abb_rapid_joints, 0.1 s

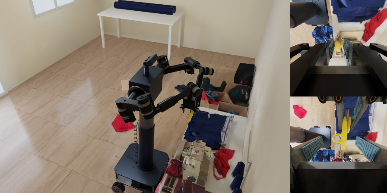R joints 20 71 -71 117 87 -35, 397 -43 353, 0 31 -95, 100 1 0, 83. L joints -19 74 -68 60 -82 36, 415 4 345, -1 -41 -91, 100 0 -1, 23. Camera 671 -1574 1574, -33 75 -57, 92 40 0
T_ROB_R: MoveAbsJ [20.2,71.4,-71.5,116.7,87.1,-34.8], vmax, fine, tool0;
T_ROB_R: g_MoveTo 82.5;
T_ROB_L: MoveAbsJ [-18.7,73.9,-68.0,60.4,-81.7,36.2], vmax, fine, tool0;
T_ROB_L: g_MoveTo 23.5;

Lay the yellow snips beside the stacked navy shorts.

T_ROB_R: g_MoveTo 84.1;
T_ROB_L: MoveAbsJ [-16.3,70.3,-69.6,58.8,-79.4,38.2], vmax, fine, tool0;
T_ROB_L: g_MoveTo 16.4;
